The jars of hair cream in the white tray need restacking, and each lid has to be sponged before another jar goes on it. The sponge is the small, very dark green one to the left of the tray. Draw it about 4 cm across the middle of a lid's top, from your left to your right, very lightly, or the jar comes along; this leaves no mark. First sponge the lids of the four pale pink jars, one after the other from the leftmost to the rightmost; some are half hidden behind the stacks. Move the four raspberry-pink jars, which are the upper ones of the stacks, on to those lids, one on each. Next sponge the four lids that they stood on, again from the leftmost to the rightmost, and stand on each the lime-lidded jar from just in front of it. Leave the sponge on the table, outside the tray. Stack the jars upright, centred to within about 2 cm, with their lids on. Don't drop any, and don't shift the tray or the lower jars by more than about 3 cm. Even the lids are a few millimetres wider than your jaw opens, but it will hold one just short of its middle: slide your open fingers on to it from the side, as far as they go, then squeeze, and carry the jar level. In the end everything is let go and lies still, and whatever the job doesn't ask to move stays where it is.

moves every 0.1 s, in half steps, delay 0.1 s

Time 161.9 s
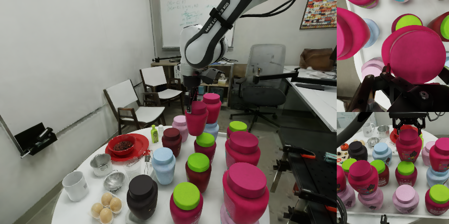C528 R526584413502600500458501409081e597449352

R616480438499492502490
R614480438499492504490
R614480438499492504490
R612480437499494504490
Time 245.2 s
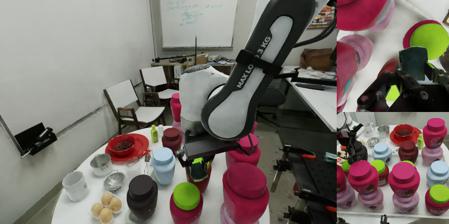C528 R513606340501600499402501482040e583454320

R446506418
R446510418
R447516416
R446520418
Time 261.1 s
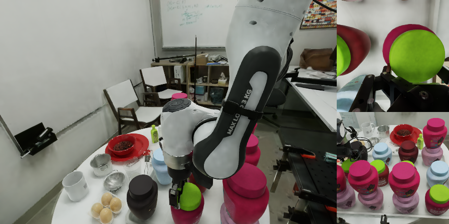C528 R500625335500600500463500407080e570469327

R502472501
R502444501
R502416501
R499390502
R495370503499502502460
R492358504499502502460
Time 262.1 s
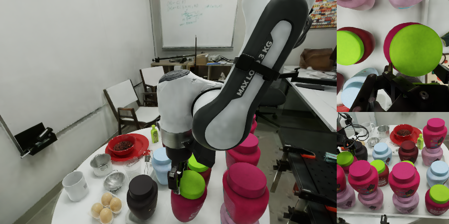C528 R501601334501600499463500407076e582455326

R498360506
R496370507
R495378509
R494406511
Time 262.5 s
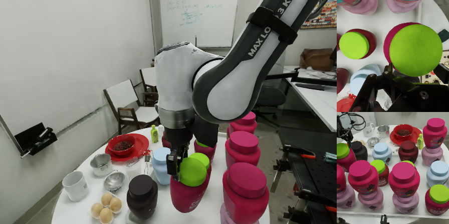C528 R501589334501600498463499407076e588449326

R494430513
R493450515
R491460514
R490464512
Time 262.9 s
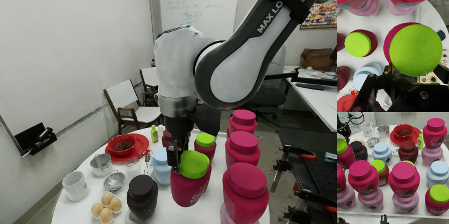C528 R501584335501600499464499407076e593446326

R491472508
R493482502
R494492500
R496502499
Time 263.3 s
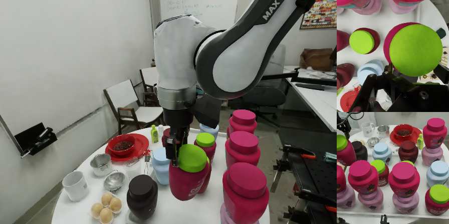C528 R501580335500600500463500407076e594445326

R496506499
R496506499
R496506499
R496506499
R496506499
R496506499
R496506499
R494504500
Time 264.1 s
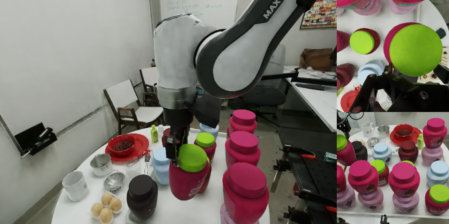C528 R501580335501600500462500407076e594445326

R494502500
R494500500
R496500501
R498500499
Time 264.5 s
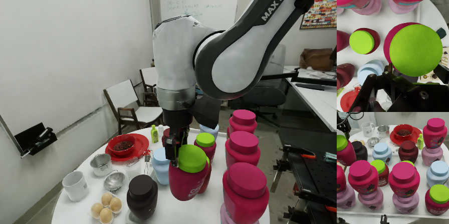C528 R500581335500600500463500407076e594445326

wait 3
R500518500
R501534498
R501558498
R501578498
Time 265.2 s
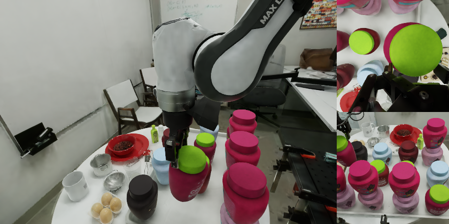C528 R501583335501600500463501407076e592447326

R501590498
R503594499
R503594499
R501590498
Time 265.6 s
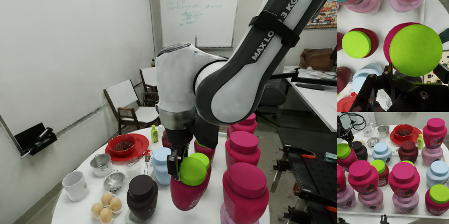C528 R502598335501600501464502407076e584453326

R498588499
R496584499
R496562501
R496554501
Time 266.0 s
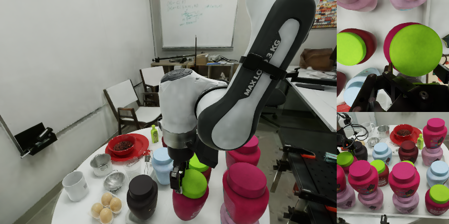C528 R502609335501600502464502407076e579458326

R496546501
R497542501
R500538500
R502534501
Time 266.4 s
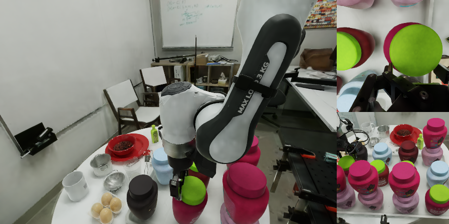C528 R501616334501600502463502407076e574463326

R502530501
R502526501
R501522503
R503520503
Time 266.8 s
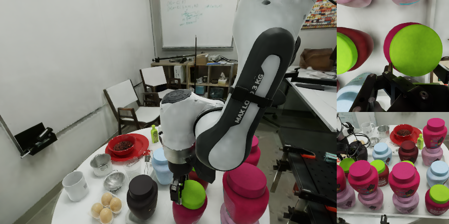C528 R501619334501600502463502407076e573465326

R504518501
R506518502
R506512502
R506508502
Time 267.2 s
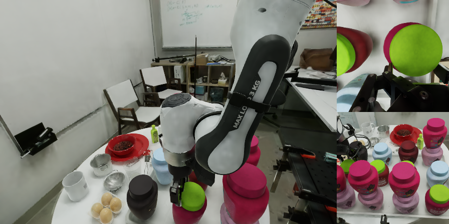C528 R501621334501600502463502407076e572467326

R504504501
R504502501
R506502502
R506502502
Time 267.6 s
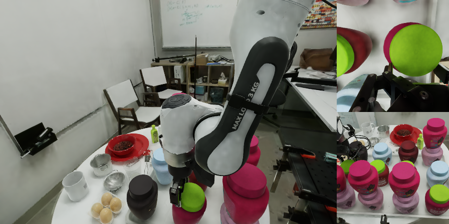C528 R501621334501600501462501407076e571467326

R508502502
R508502502
R508500501
R507500498
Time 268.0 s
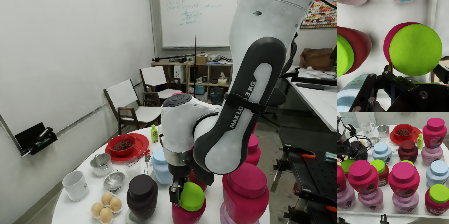C528 R501622335500600500462500407076e571468327

R507500498
R507500498
R507500498
R507500498
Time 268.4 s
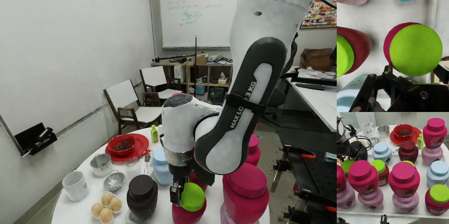C528 R501622335500600500463500407076e571467327

R506500500
R506500500
R504500499
R504500499
R504500499501500498514
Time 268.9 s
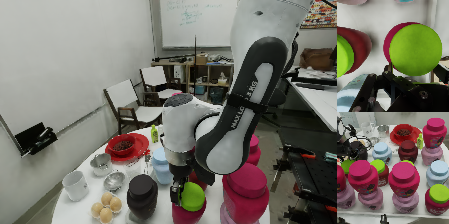C528 R501622335499600500463500407076e571467327

R504500499501500498507
R504500499501500498507
R504502499
R506508500
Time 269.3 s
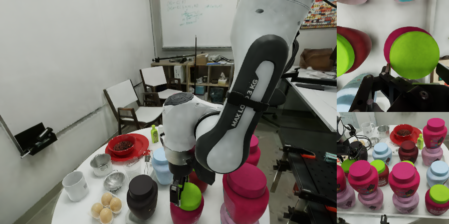C528 R501620335499600500463499407083e572467327

R508510501
R506510500
R506510500
R506510500
R504510501
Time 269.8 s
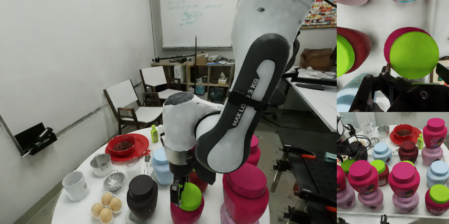C528 R501620334500600500463499407083e572466327

R503510503
R492510506
R482510509
R475512511
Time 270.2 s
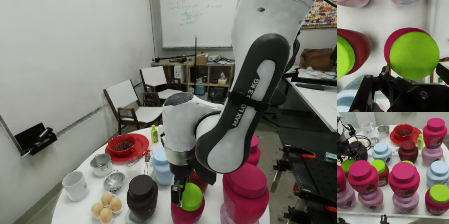C528 R502621334501600499463500407083e572467327

R469512513
R464512516
R458510518
R457508518
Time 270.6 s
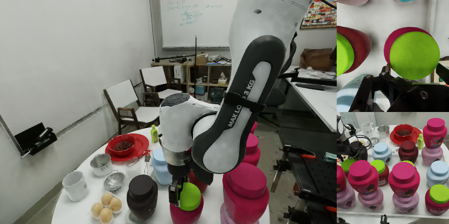C528 R499621335501600500463500407083e571468327

R456506520
R456504520
R453502523
R453500521
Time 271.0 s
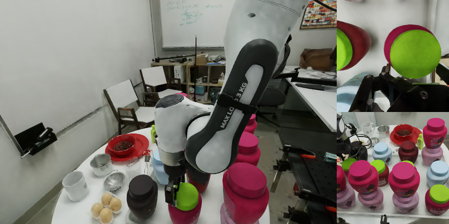C528 R498622336502600500462501407083e570470327

R454496519
R460480514
R465464512
R469454511
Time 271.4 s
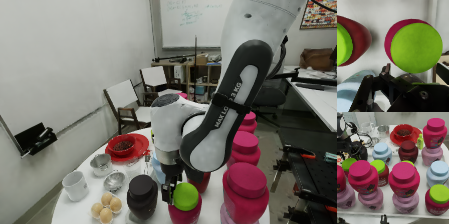C528 R495621337502600500462501407083e570470327

R473444512
R475446511
R478450510
R482462509
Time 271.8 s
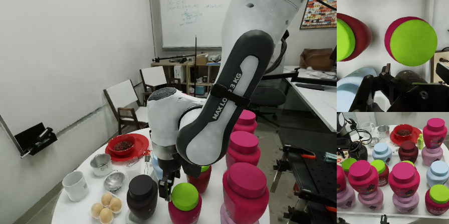C528 R494616337502600500462500408083e571468327

R484472510
R488480511
R488482511
R488482511
